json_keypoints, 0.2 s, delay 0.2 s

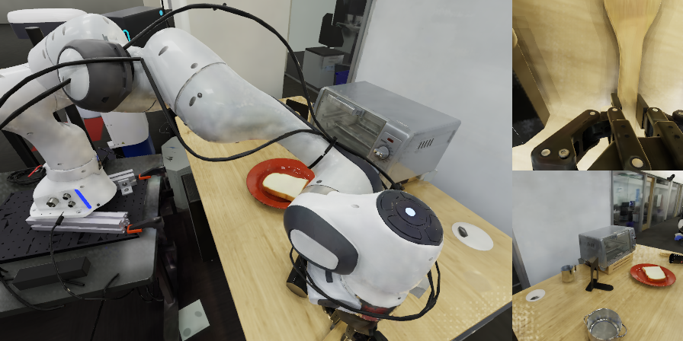R 555 -541 13, 1 1 -100, 38 -93 -1, 20. Camera 351 -667 550, 20 76 -62, 97 -26 0
{"arm": {"points": [554.2, -542.5, 132.9, 547.5, -522.4, 13.1, 562.9, -559.9, 12.8]}}

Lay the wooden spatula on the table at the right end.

{"arm": {"points": [555.2, -542.0, 133.9, 552.2, -531.5, 14.0, 559.7, -550.1, 13.9]}}
